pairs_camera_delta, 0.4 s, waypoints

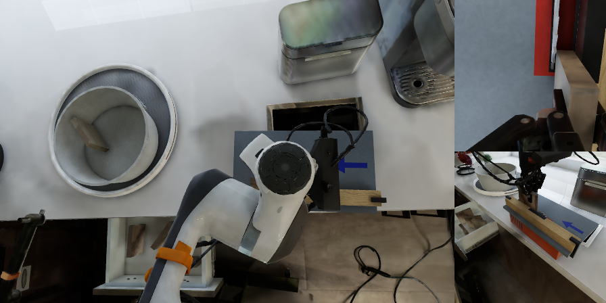R 136 76 704, 18 16 97, -3 99 -16, 17. Camera 881, -16 -18 -97

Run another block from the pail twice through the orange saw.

position x=-27 y=-1 z=+3 rotation rx=-0.3 ry=+1.6 rz=+0.1 grip=-17
